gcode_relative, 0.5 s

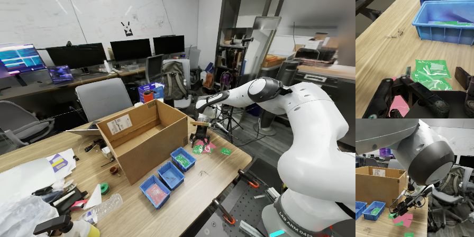R 517 -61 24, -42 71 -57, 90 39 -19, 75. Camera 99 395 738, 65 -47 -59, -62 -79 -5

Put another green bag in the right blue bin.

G91 G1 X0.0 Y1.5 Z0.5 A0.0 B0.0 C0.1 S35.1
